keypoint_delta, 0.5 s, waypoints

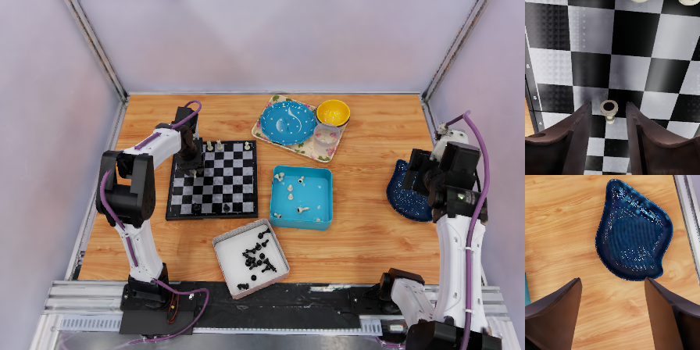R 387 737 416, 20 65 73, 97 0 -26, 60. L -236 924 565, -4 95 32, 99 1 10, 32. Camera 958, -1 86 51, 100 2 0

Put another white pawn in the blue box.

R500500500504500499496500501 L500495498469500497532501504
